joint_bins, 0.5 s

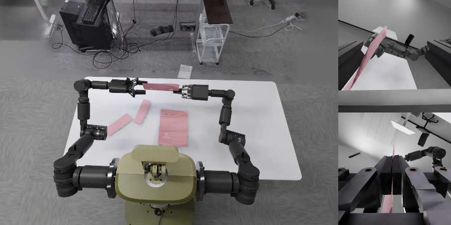R joints -46 87 104 -49 84 102 68, 549 -75 345, 1 100 0, -90 1 -43, 1. L joints -135 -90 93 -87 -90 88 27, 498 89 443, -1 -100 -2, -93 0 36, 76. Camera -142 -41 1379, 46 0 -89, 4 -100 2

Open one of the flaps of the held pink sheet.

137 129 132 140 122 129 194 0 111 131 131 147 123 125 60 255
